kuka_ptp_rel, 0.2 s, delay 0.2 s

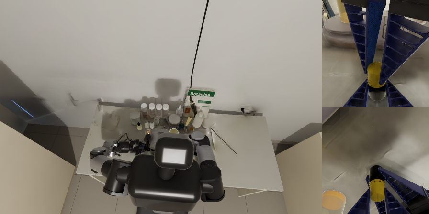R joints -71 -11 76 -86 -50 72 124, 295 133 51, 10 16 -98, -85 53 0, 21. L joints -29 48 -67 -50 -8 -65 54, 295 132 20, 16 -96 -25, -99 -16 0, 25. Camera -161 16 1408, 52 3 -86, 8 -100 1

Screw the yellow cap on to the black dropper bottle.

R: PTP_REL {A1 0.02, A2 0.21, A3 -0.16, A4 -0.15, A5 0.32, A6 0.57, A7 1.35}
R: GRIP(33.0)
L: GRIP(0.0)
